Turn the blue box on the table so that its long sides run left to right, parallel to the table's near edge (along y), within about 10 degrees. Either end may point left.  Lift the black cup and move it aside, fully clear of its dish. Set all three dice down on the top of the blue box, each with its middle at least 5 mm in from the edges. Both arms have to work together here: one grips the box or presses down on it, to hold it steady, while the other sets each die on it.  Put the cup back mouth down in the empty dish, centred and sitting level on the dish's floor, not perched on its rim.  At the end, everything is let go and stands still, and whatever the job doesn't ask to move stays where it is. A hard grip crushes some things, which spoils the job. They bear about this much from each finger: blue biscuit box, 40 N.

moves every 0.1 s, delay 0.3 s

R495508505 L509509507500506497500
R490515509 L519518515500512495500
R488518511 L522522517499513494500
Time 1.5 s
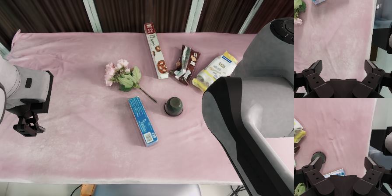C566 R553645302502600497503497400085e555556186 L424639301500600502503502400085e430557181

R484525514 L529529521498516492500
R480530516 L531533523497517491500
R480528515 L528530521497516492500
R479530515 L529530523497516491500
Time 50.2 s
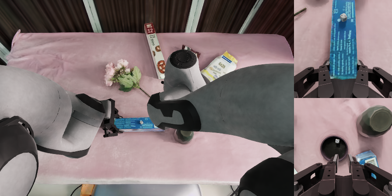C566 R523698330502600501463501407020e547555251 L468714315550586502503500400043e438560260

R503523507499511501500
R503522507499510501500
R501521506499507501500
R500519506500504501500
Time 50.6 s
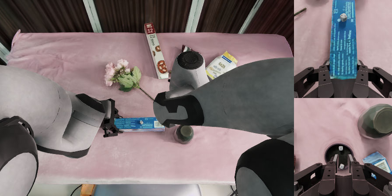C566 R527702332501600500449501414020e548556255 L468714315550586502503500400043e438560260

R499518505
R498518504
R498518504
R499515504
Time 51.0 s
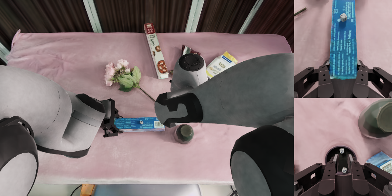C566 R528706332500600500444500417020e548558258 L468714315550586502503500400043e438560260

R499512504
R499510504
R499508505
R499507504
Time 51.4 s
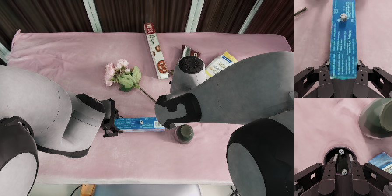C566 R528709332500600500444500417020e548559261 L468714315550586502503500400043e438560260

R500507504
R500506502
R500504501
hold
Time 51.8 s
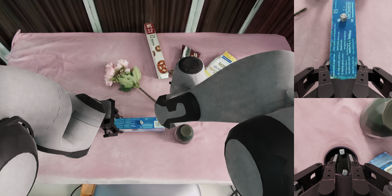C566 R528710333500600500443500418020e548560262 L468714315550586502503500400043e438560260

hold
R500498500
R500497500
R501498499
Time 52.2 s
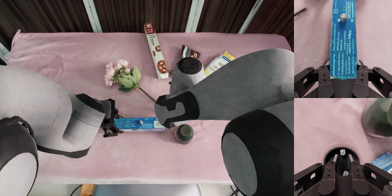C566 R528712333500600500443500418020e547561264 L468714315550586502503500400043e438560260

R501498499
R501498499
R501498499
R501498499
R501498499
R500500499
R500502499
R500505499
R500507499
R500509499
R499510499
R500510498
R501509497
R503508496
